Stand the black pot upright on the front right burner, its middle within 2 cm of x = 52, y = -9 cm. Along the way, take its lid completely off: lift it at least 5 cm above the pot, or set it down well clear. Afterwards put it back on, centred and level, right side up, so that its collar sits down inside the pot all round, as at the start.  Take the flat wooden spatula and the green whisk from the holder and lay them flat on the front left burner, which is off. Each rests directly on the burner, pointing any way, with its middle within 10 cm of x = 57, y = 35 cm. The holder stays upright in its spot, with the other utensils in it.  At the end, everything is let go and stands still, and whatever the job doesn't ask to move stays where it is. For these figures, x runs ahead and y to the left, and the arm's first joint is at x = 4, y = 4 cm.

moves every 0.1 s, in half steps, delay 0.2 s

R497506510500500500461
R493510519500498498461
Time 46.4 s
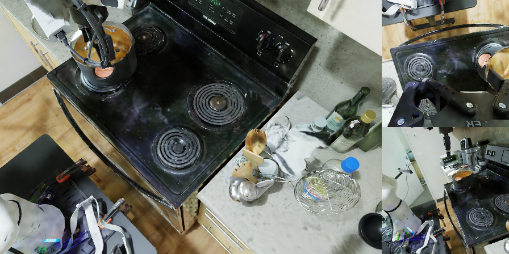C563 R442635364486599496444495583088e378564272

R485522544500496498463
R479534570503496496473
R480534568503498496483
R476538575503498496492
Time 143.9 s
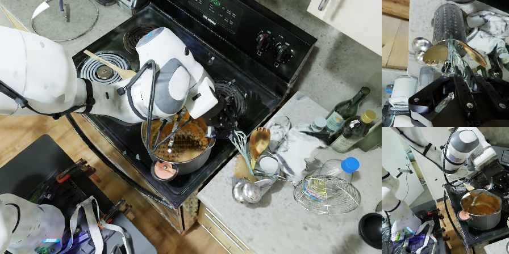C563 R528673329558577474544498590015e405567289

R425384501497498508490
R434366498497498508490
R442350495497498508490
R448340496497498510490
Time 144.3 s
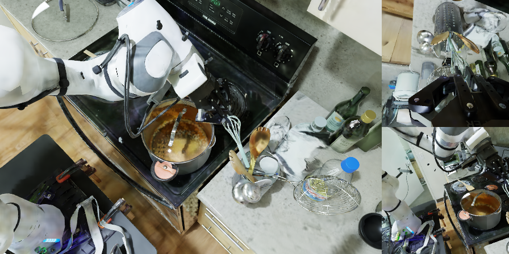C563 R522657332558577473545497589015e396565283

R452338497497498510490
R458388500497498510490
R462438500497498510490
R466482499496498512490
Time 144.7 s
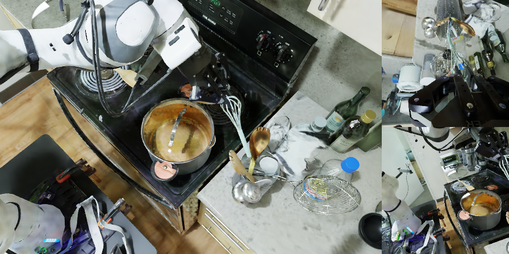C563 R519634332559576473545497589015e388564277

R468502499496498512490
R468504499496496512490
R468504499496496512490
R474500500499498508490
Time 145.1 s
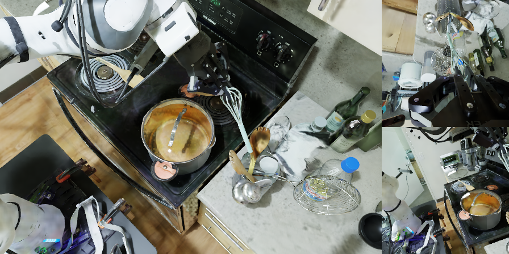C563 R518629332558577473545497589015e387564275

R480496499
R486492498
R492494497
R496498497
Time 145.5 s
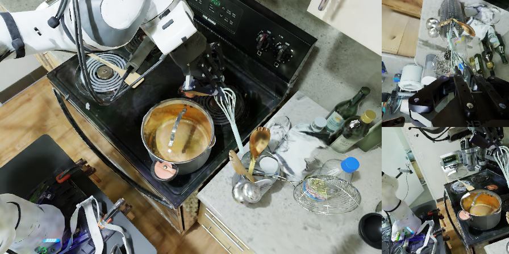C563 R515629332555579473544500590015e386564275

hold
R500506498
R500506498
R500506498
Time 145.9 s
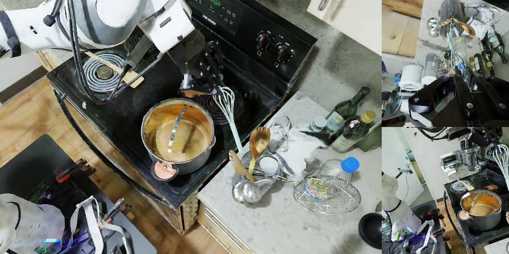C563 R515628332555579473544500590015e385564275

hold
hold
hold
hold
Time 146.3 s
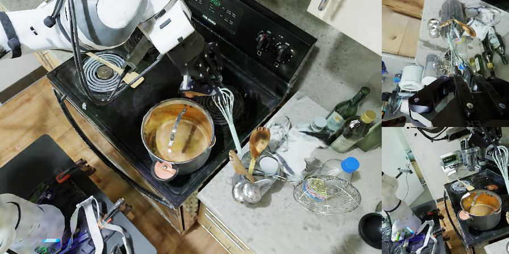C563 R514629332555579473544501590015e385564275

hold
R490496511503500505490
R479494521507502509490
R457492540513504520490
R439486553516504527490
R439482553514502528490
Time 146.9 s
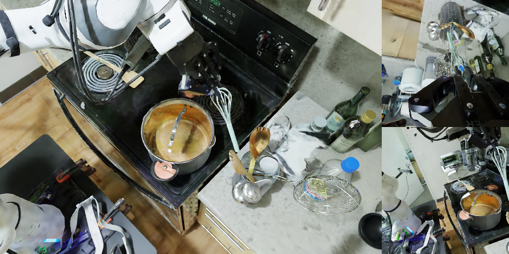C563 R513629333553581474545499589015e385564274

R436482559514502528490
R434488561516504531490
R436492561516504531490
R434498563516504531490
